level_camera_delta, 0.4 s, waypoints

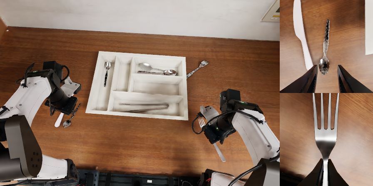R 294 733 175, -1 100 -6, 91 3 41, 8. L -280 718 276, -1 100 0, 95 1 -31, 33. Camera 794, 2 90 45, 100 -2 0

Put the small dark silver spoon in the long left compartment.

R501484512505500499492 L499500499500500498501
